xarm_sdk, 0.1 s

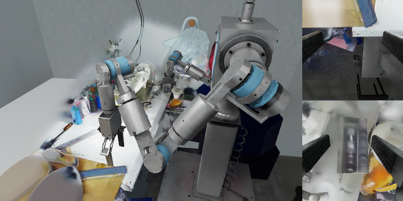R 403 -498 15, 18 -57 -80, -96 -27 -3, 72. L 409 399 168, -1 -2 -100, 0 -100 2, 92. Camera 123 890 754, 24 -82 -52, -96 -28 -1
right.set_servo_cartesian([403.2, -497.9, 15.1, -178.0, -36.7, -75.4])
right.set_gripper_position(655)
left.set_servo_cartesian([409.4, 399.0, 167.6, 178.6, 0.5, -0.1])
left.set_gripper_position(840)

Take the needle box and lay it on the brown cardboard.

right.set_servo_cartesian([403.2, -497.9, 12.2, -178.0, -36.7, -75.4])
right.set_gripper_position(669)
left.set_servo_cartesian([409.3, 399.1, 167.6, 178.6, 0.5, -0.1])
